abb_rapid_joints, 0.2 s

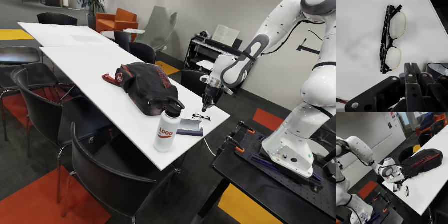R joints -29 25 16 -145 -16 165 -50, 426 -56 95, -5 6 -100, -77 63 7, 1. Camera 176 840 624, 40 -72 -57, -76 -61 23
MoveAbsJ [-29.3,24.5,16.4,-144.9,-16.1,165.2,-50.3], vmax, fine, tool0;
g_MoveTo 0.6;

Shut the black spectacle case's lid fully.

MoveAbsJ [-18.5,24.6,10.1,-146.2,-19.2,172.8,-40.2], vmax, fine, tool0;
g_MoveTo 0.0;
